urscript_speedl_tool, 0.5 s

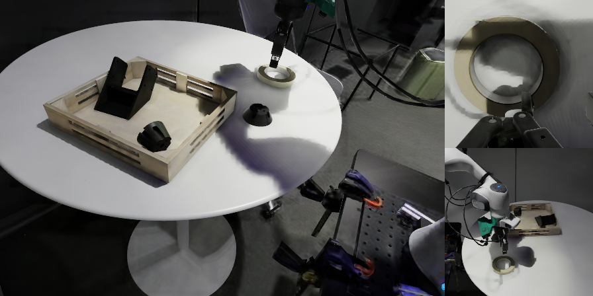R 177 308 688, -3 100 1, -30 0 -95, 46. Camera 382, 7 69 72, 100 -10 0

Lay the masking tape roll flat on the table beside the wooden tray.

speedl(in_tool([0.001, 0.000, -0.024, 0.00, 0.00, 0.00]), a=5)
rq_move(114)
